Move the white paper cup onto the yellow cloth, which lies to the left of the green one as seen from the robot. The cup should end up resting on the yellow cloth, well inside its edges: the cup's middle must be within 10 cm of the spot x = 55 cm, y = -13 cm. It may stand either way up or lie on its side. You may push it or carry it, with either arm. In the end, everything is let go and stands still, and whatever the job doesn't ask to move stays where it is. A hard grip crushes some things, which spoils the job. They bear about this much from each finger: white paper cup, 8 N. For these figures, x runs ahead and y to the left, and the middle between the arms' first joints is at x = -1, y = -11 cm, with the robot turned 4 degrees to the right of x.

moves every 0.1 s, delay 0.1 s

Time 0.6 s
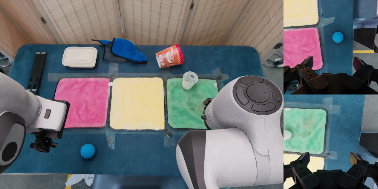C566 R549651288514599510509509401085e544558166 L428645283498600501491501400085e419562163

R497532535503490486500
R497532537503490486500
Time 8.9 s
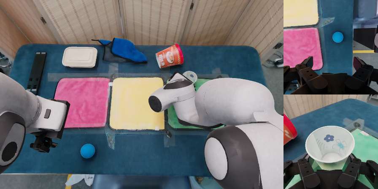C566 R555710362557557559572500431066e551585257 L428645283498600501491501400085e419562163

R502459491
R502459487499503501500
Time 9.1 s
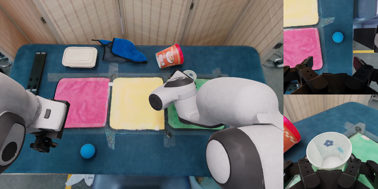C566 R555706364556556560573500432066e551583256 L428645283498600501491501400085e419562163

R502469483499503501500
R502479481499503501500
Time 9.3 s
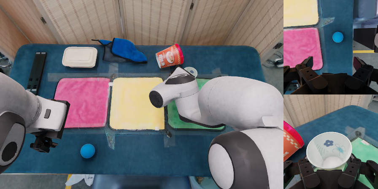C566 R555701365556556561573501432066e551581254 L428645283498600501491501400085e419562163

R503488480498503501500
R503493480498504501500
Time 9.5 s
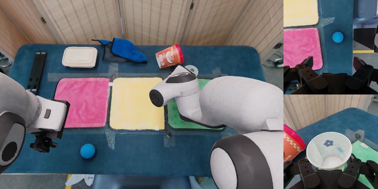C566 R555699365556556561573501432066e551580253 L428645283498600501491501400085e419562163

R503494481498504501500
R502493482498504501500
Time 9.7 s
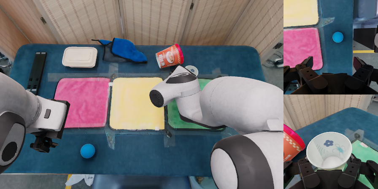C566 R555700364556557560573501431066e551579252 L428645283498600501491501400085e419562163

R502492485
R501492489
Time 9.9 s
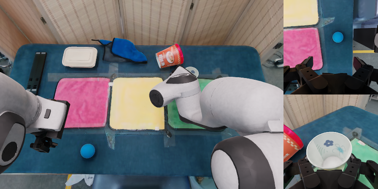C566 R555699362557558559572501430066e550578251 L428645283498600501491501400085e419562163

R502494494
R501498497
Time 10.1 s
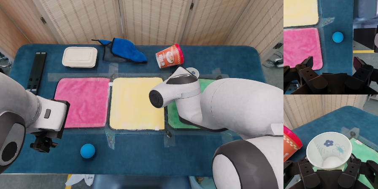C566 R555698360557558558571501430066e550577250 L428645283498600501491501400085e419562163

hold
R500503502
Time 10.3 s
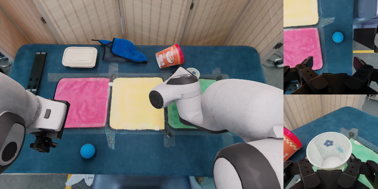C566 R556697359557558558571500430066e550576249 L428645283498600501491501400085e419562163

R500503503
R500503503
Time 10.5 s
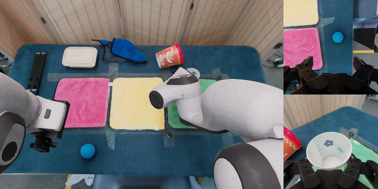C566 R556697359558558558571500430066e550576249 L428645283498600501491501400085e419562163

R500503503
R500503503
R500503503
R500503503
R499503503
R499503503
R499503503
R499502504
R499501504
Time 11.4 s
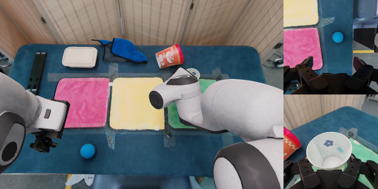C566 R556698359558558558571500429066e550577250 L428645283498600501491501400085e419562163

R500500503
hold
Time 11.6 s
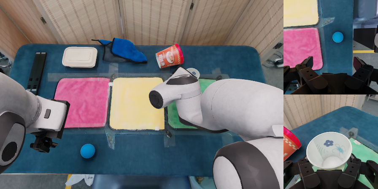C566 R556698360557558558571500429066e550577250 L428645283498600501491501400085e419562163

hold
hold
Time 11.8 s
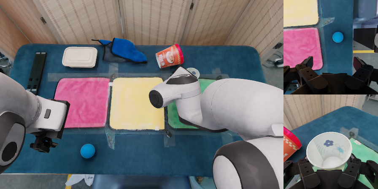C566 R556698360557558558571500429066e550577250 L428645283498600501491501400085e419562163

hold
R489499496500497499500
R479499492500494499500
R466498487500490499500
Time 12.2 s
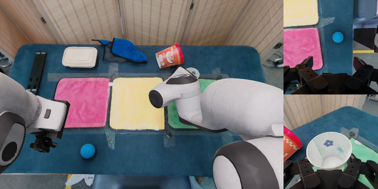C566 R554698360557558558572500430066e550577250 L428645283498600501491501400085e419562163

R457497482500488499500
R464496482501489499500
